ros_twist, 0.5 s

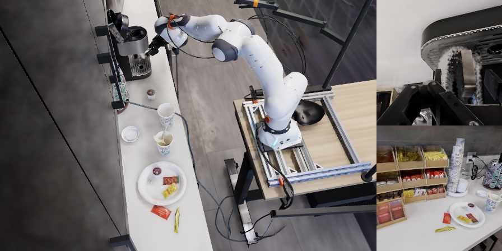R 563 -624 107, 68 -18 -71, 26 97 0, 60. Camera 563 839 1484, -9 -55 -83, -99 16 0

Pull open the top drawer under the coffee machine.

twist: {linear: {x: -0.004, y: 0.002, z: 0.004}, angular: {x: 0.00, y: 0.00, z: 0.00}}
gripper: {position: 0.060}
